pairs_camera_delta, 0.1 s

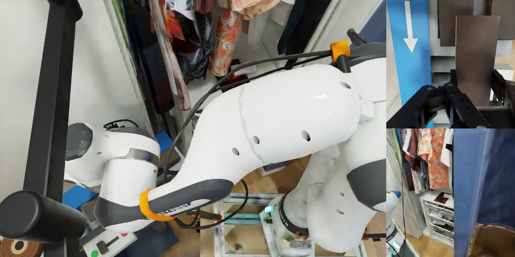R -210 180 728, -4 47 88, 60 72 -35, 45. Camera 968, 0 -45 -89

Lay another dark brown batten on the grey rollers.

position x=-56 y=+13 z=-1 rotation rx=+0.9 ry=+2.2 rz=+0.1 grip=-40
